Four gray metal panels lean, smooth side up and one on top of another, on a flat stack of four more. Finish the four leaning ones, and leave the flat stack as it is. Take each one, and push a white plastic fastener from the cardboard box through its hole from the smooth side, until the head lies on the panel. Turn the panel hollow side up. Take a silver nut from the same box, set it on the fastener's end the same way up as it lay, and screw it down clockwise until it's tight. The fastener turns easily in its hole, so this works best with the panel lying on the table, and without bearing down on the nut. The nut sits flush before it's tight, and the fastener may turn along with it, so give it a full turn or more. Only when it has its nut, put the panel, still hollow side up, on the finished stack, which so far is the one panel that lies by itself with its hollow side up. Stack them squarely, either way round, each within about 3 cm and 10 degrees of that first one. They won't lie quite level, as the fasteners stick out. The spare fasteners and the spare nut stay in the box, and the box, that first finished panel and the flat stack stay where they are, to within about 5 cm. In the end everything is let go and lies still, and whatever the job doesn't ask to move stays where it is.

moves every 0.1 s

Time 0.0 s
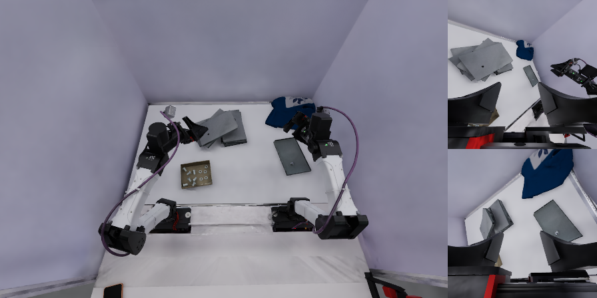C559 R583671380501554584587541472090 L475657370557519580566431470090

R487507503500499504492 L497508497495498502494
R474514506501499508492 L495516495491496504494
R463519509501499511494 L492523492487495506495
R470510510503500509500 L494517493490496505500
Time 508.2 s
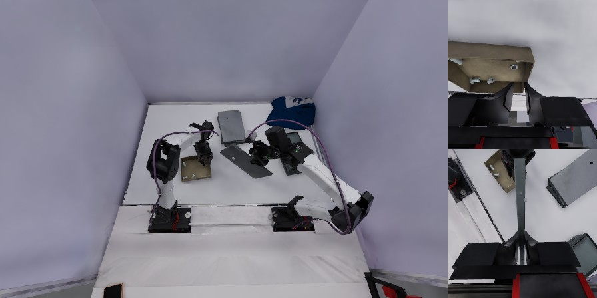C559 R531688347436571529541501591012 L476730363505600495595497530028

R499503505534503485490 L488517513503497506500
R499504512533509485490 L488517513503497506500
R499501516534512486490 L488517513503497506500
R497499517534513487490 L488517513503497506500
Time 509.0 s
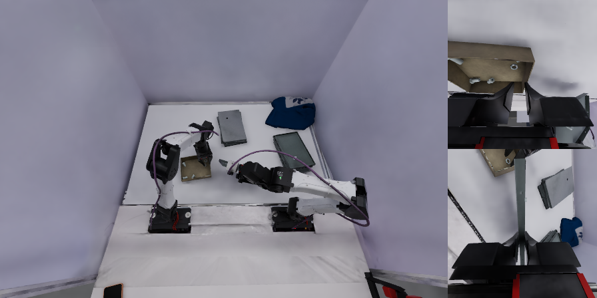C559 R525699338458571557527450582012 L476730363505600495595496530028

R501504514531518488490 L488516513503497507500
R501505512531518487490 L488517513503497507500
R503505511532517487490 L488517513503497507500
R504506510532517487490 L488517513503497507500
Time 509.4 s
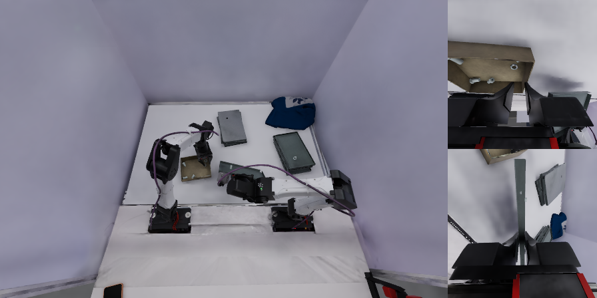C559 R522707336473566570520433571012 L476730363505600495595496530027

R505505509531516487490 L488516513503497506500
R505502509531515488490 L488517513503498507500
R505496508529514489490 L488517513503498507500
R504486509528511492490 L488516513503498507500
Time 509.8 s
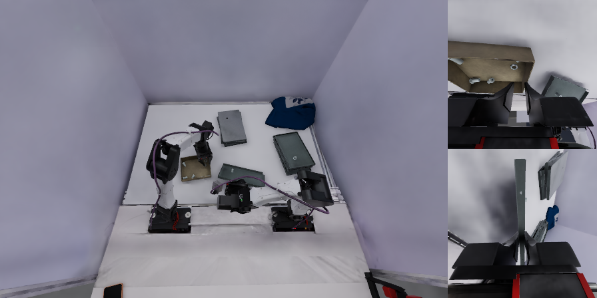C559 R521718333490560579514422561012 L476730363505600495595496530027

R505481511526508495490 L488516513503498507500
R507479513524506496490 L488517513503498507500
R507478513522504496490 L488517513503498507500
R506478513521502495490 L488517513503498507500
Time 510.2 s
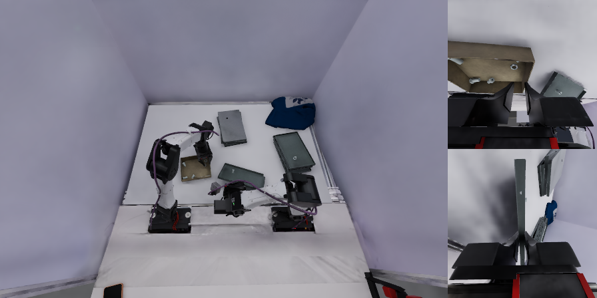C559 R521722333496556583516418556012 L476730363505600495595496530027

R505479512521501495490 L488517513503498507500
R504479511521500495490 L488516513503498507500
R504480511520500494490 L488517513503498507500
R504479511519500494490 L488516513503498507500
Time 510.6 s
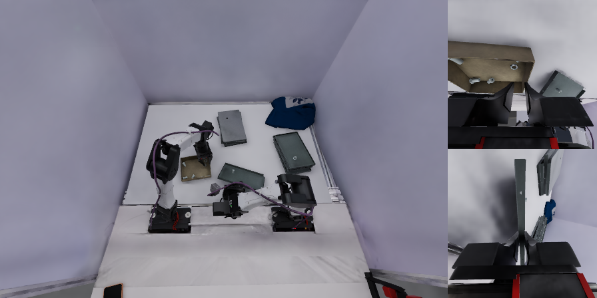C559 R521723333498553585516416552012 L476730363505600495595496530027

R505477512517500495490 L488517513503498507500
R506476512517499495490 L488517513503498507500
R506476512516499495490 L488517513503498507500
R506476512516499495490 L488516513503498507500
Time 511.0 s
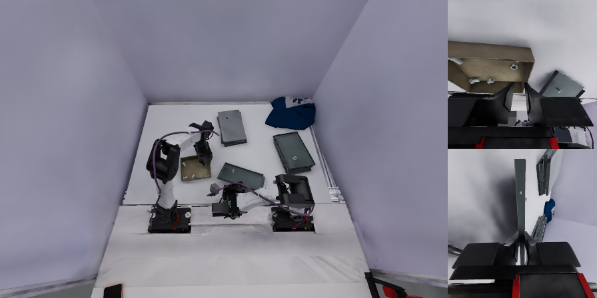C559 R521723333499552585516416552012 L476730363505600495595496530027

R506476512516499495490 L488517513503498507500
R506476512516499495490 L488517513503498507500
R504477511515499496490 L488516513503498507500
R502479510514499498490 L488516513503498507500
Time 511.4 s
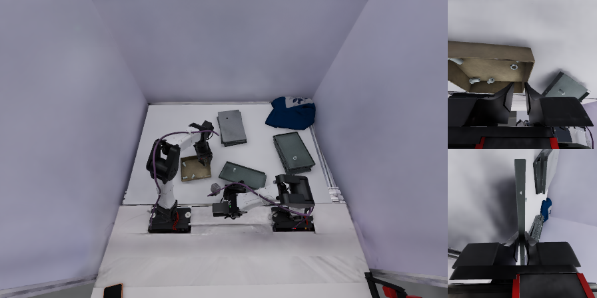C559 R522722334500549587513413548012 L476730363505600495595496530027

R500482509512499499490 L488517513503498507500
R498485507511499500490 L488517513503498507500
R498488506509499501490 L488516513503498507500
R498491504506499501490 L488516513503498507500
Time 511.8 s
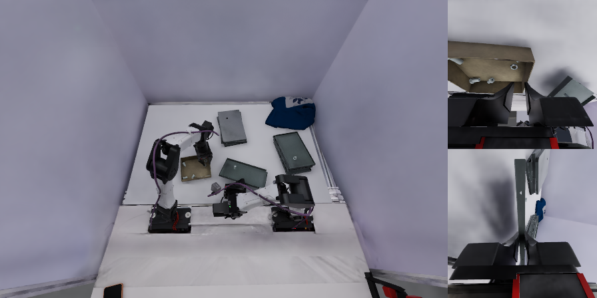C559 R523719335500542591511410542012 L476730363505600495595496530027

R498494502504499501490 L488517513503498507500
R498497501 L488517513503498507500
L488516513503498507500
L488517513503498507500
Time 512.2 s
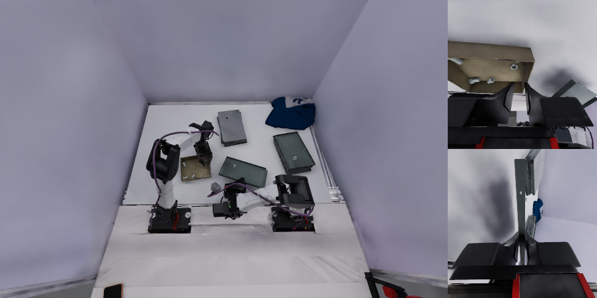C559 R522717336500539592511408539012 L476730363505600495595496530027

L488517513503498507500
L488517513503498507500
L488517513503498507500
L488516513503498507500
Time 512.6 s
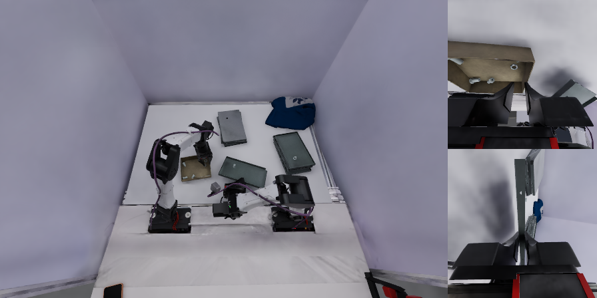C559 R522717336499539592512409539012 L476730363505600495595496530027

L488516513503498507500
L488517513503498507500
L488517513503498507500
L488516513503498507500
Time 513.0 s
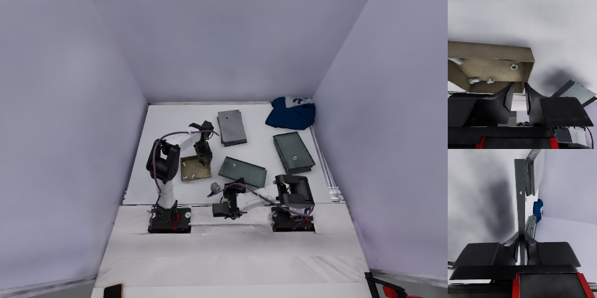C559 R522717336499539592512409539012 L476730363505600495595496530027

R501510499 L490513511503498506500
R501520499 L492510509502498504500
R501528499 L494506507502499503500
R503535499 L495503505501499503500
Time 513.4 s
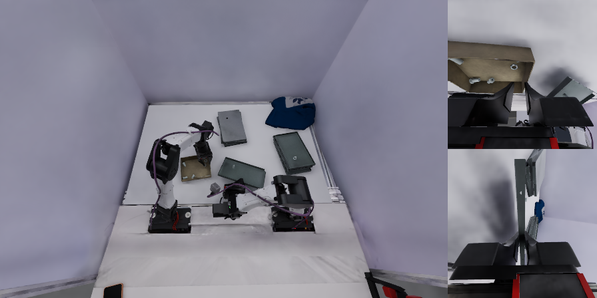C559 R521721336499539592513409539012 L476730363505600495595496530027

R503535499 L497500503501500502500
R503532500 L499497501500500501500
R502528500499500500507 L499495501
R503525500 L499494501
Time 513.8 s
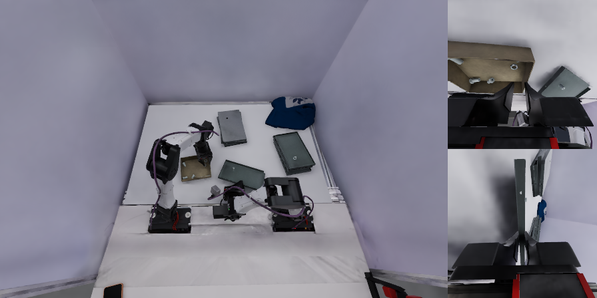C559 R521728336499538592512408538012 L476730363505600495595496530027

R504523500499501499514 L499492501
R504524499498501500512 L498491501
R505523499498501499517 L495491503
R505521499497501499508 L492491505501499503500
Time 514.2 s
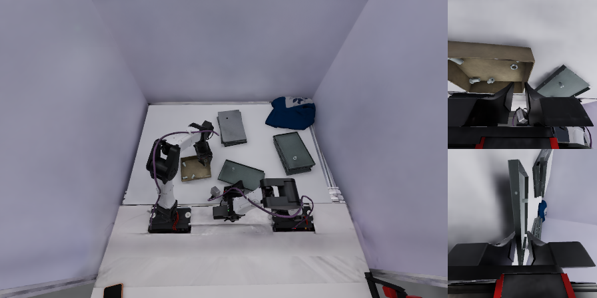C559 R521731336498537593512408537029 L476730363505600495595496530027

R505517496497501499506 L489491507502498504500
R504515494497501499500 L485491510503498505500
R502513488497501499500 L484491511503498506500
R500512484497502500500 L486491510503498505500
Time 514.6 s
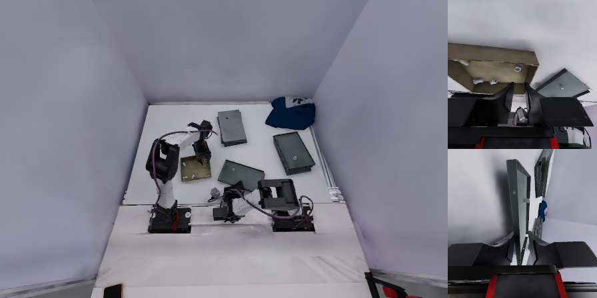C559 R521732335498537593510408537032 L473730364503600497595499532027

R497511479497502500500 L491493507502499504500
R497510477497503501500 L494496505502500503500
R501510483496503500500 L496496504
R504510484496504500500 L496498503
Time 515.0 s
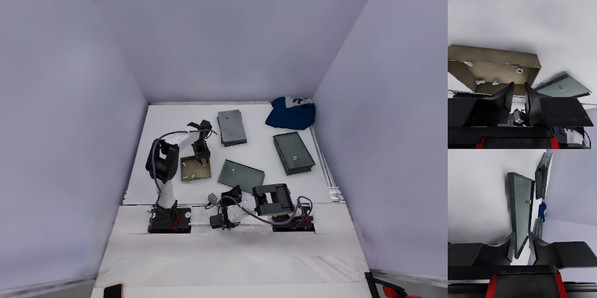C559 R517732329496536593511407536032 L472730365501600498595500532027

R506510486496504499500 L496500502
R504512485496504499500 L496502502
R505513485495504499500 L496503501
R507513487495505499500 L496504500
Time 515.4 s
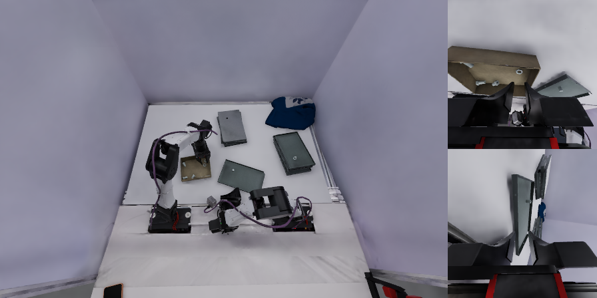C559 R516732326495535594511407535032 L472731365501600498595500532027

R508512491495505499500 L496506500
R508513493495505499500 L496508500
R509514494494505499500 L496510500
R509514495494505499500 L496508500
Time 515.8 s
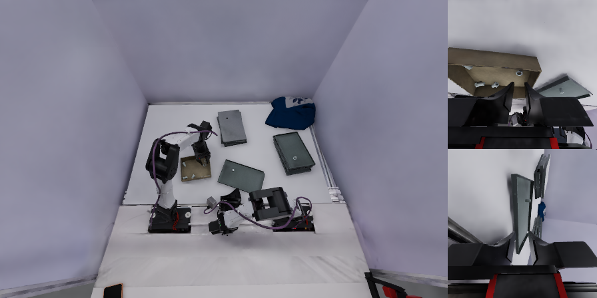C559 R516731325495534594511407535032 L472732365501600499595499532027

R508514495494505499500 L496506500
R508514495494504499500 L496504501
R507514495494504498500 L496503500
R506512495494504499500 L496503499
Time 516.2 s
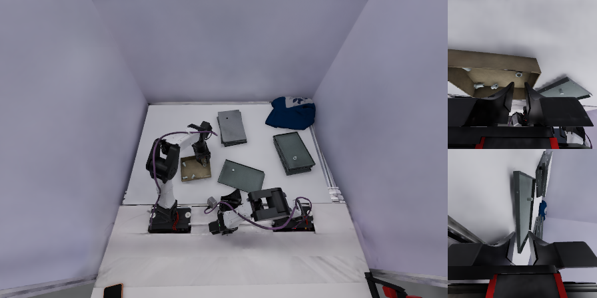C559 R517733325497536593512407536032 L473733365501600499595499532027

R505509496495503499500 L495503499
R503505497497502499500 L496502499
R501502499 L497501499
L497500499
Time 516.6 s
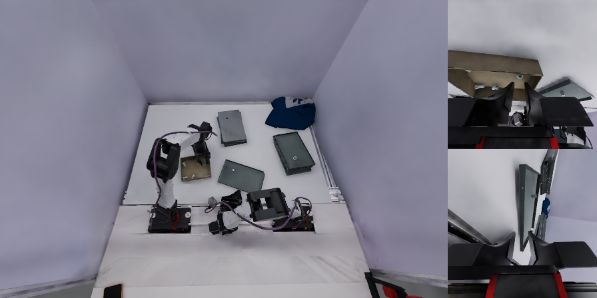C559 R518735324500539592512409539032 L472734365500600499595501532027

L498499499
L499499499
hold
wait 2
R509487501499495500495 L502501499500502500500
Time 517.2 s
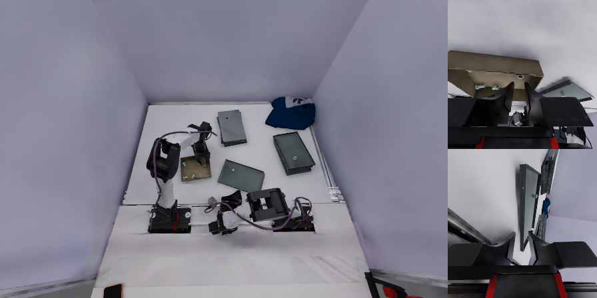C559 R518735324500540592512409539032 L471734366499600499595501533027

R517475502497492500495 L503504499500503500500
R518475502497492501500 L503504499500504500500
R516475501495490504494 L502508499500504500500
R517483500494488504494 L502511499500504500500
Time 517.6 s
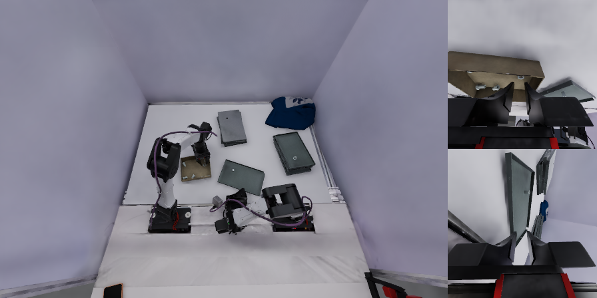C559 R524728324493542591509410542024 L471735365499600498595502532027

R529491501494485501489 L502514499500503499500
R530492501493483502492 L502517499
R527496500492482504488 L503513500
R523499500492483503493 L503508502
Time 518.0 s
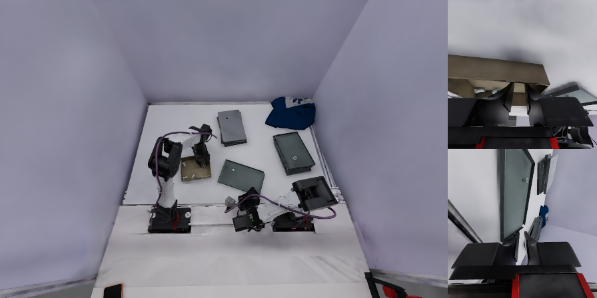C559 R536724325480547586502412548010 L471738364498600496595503531027

R519503499492484502500 L504504503
R510504499494488501500 L504503503
R508508499496490501493 L504503502
R507510498497492501493 L503503502
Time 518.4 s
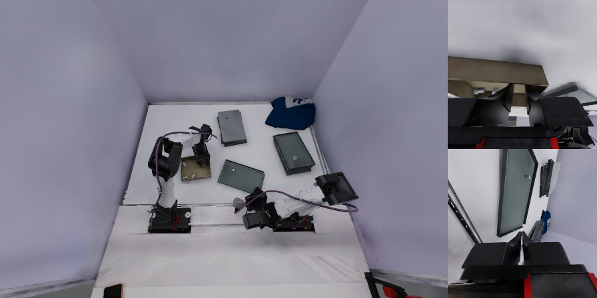C559 R541724326471551581497415553001 L471739365499600497595502530027

R509512499497492501500 L503503501
R507510499496493502500 L502502500
R505509499496494503500 L502501499
R504509498497494503500 L502500499
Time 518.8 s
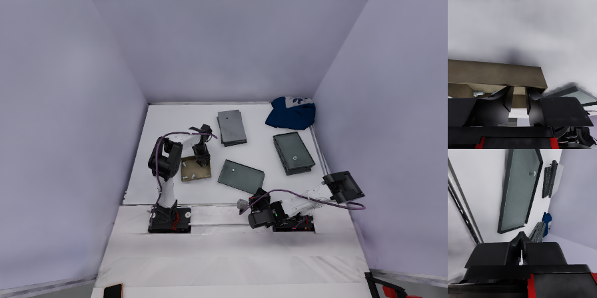C559 R545726326467553578494416554000 L471739365499600499595501530027

R505509499497495502500
R505509499497495502500
R502507499497496502500
R500506499498497502500
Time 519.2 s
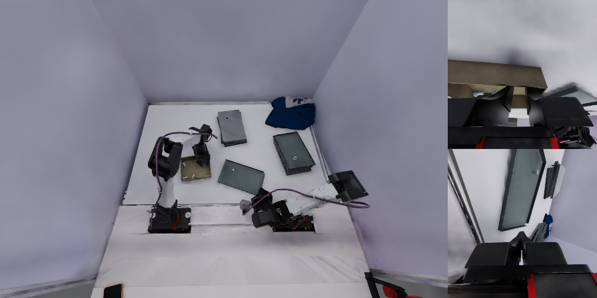C559 R546727326464554576492417555000 L471739365499600499596501530027

R498506498
R498506499
R498506499
R498505499
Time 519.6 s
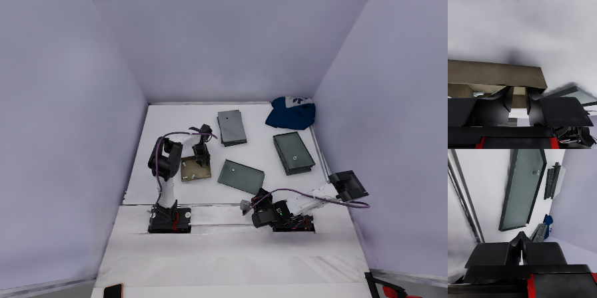C559 R546728326463554575492417556000 L471739365499600499596501530027

R499504499
R498502499
R498501499
hold
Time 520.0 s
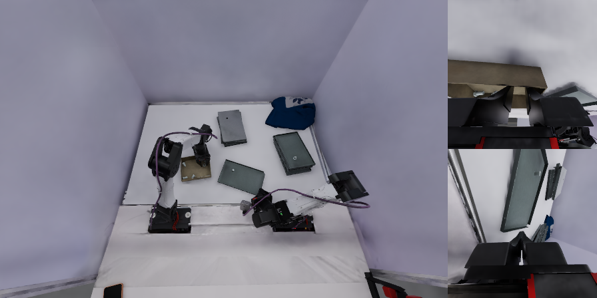C559 R546729325462555575492418556000 L471739365499600499596501530027

hold
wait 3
R500504500 L500499499
R499508500500501500500
R498511500 L500500500499500501494
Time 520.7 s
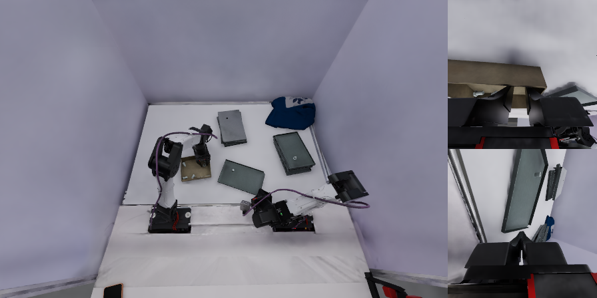C559 R546730325462554575493418556000 L472739365500600499596501529027

R497512500 L500501500499500501494
R497512500 L500501501500500501474
R497511500 L499501502500499501478
R496509500500501503500 L498501502500499501482
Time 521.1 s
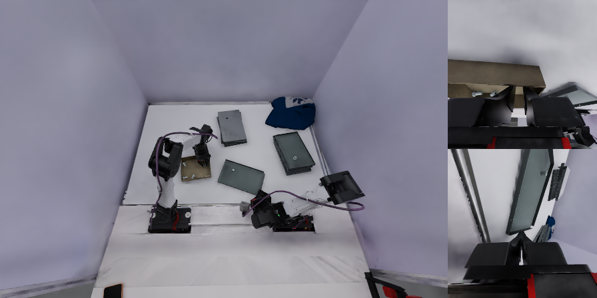C559 R546734325462555575491418556000 L472739365500600498596500529019

R497510500 L498501502500499501482
R497510500 L498501502500499501482
R497510500 L498501502
R497506500 L499486502
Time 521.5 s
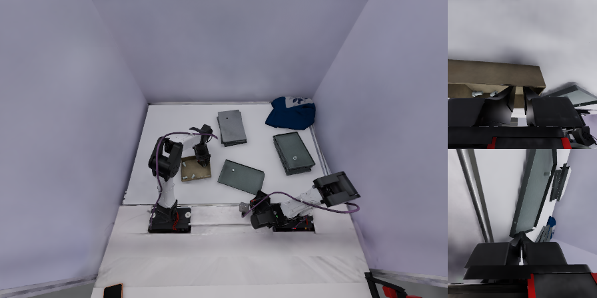C559 R545736325462554575492417555000 L472739365500600498596501529019

R498505500 L500470502
R500504500 L500463502
R501504499 L509455502502494500490
R501504499 L517452499503489500490
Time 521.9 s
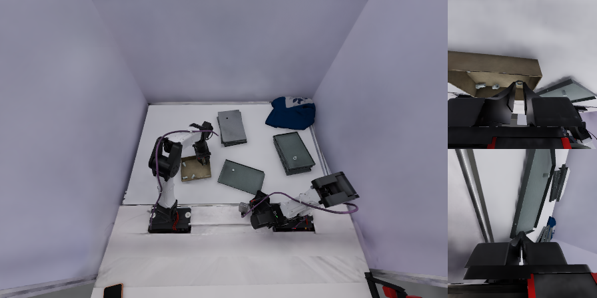C559 R545737325461553576493417555000 L473733365499600495595503530018

R501503500 L517457497503488499490
R501503500 L524457496504484499490
R502503499 L528457495504479499490
R502503499 L526462497504480499490
